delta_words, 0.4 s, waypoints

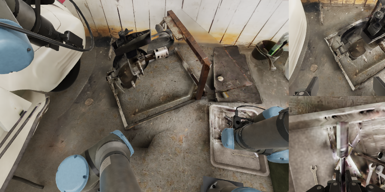R 457 847 204, -2 100 1, 30 -1 95, 10. L -279 342 393, 9 89 45, 99 -2 -14, 88. Camera 944, -6 87 49, 100 7 0

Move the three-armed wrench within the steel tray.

R left 19 up 22 near 18 cw 17 tipleft 2 close 10
